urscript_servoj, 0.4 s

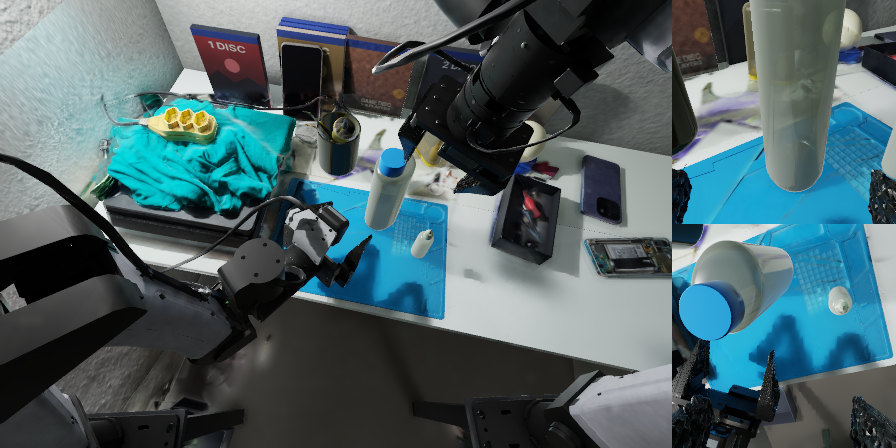R joints 31 97 108 -88 0 66, 282 -133 241, 17 11 -98, -55 -81 -18, 67. L joints -52 114 31 74 -7 2, 294 -35 83, 70 -70 -16, -71 -70 -3, 85. Camera 48 -1 549, 47 -3 -88, -4 -100 2
servoj([0.5427, 1.7001, 1.8784, -1.5438, -0.0037, 1.1456]) # right
rq_move(72) # right
servoj([-0.9085, 1.9863, 0.5335, 1.2902, -0.1248, 0.0304]) # left
rq_move(24) # left

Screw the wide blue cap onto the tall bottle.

servoj([0.5427, 1.7001, 1.8793, -1.5438, -0.0037, 1.1456]) # right
servoj([-0.9236, 1.9504, 0.5266, 1.3342, -0.1025, 0.0134]) # left
rq_move(20) # left
